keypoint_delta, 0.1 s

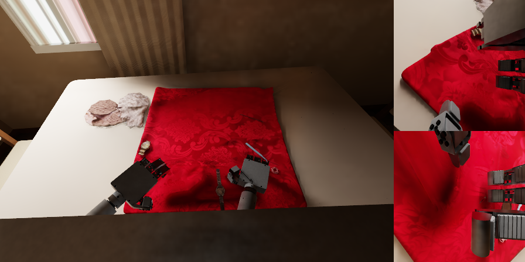R 190 697 306, -13 98 14, -82 -3 -58, 44, tips -59 -65 138, -69 -116 136, -47 -137 136, -6 -90 64. L -178 625 235, -7 100 3, 21 -1 98, 84, tips -58 67 139, -76 160 130, -55 188 129, -11 105 32. Base. Camera 718, -1 78 62, 100 2 0

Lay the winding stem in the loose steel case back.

R500501497504499504498500498t500500500i500501500m500501500r500500500 L500500500501500505499500496t500501500i500499500m500500500 B500500500
